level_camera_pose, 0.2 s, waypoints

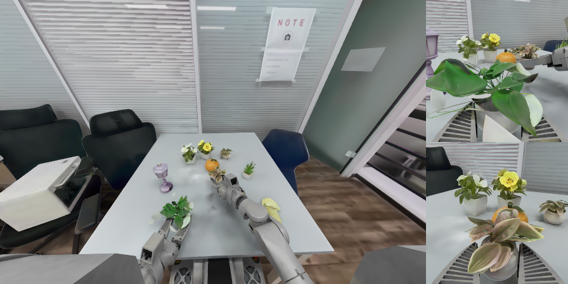R 23 572 506, -40 34 85, 90 0 43, 63. L -139 572 287, 25 26 93, 96 0 -26, 71. Base. Camera 632, 0 53 85, 100 0 0
R506643377460534585590500543063 L465643322525526593596500474071 B500500500

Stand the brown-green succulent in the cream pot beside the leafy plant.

R515642368459534585590500543052 L478643328531526591595500468062 B499501500
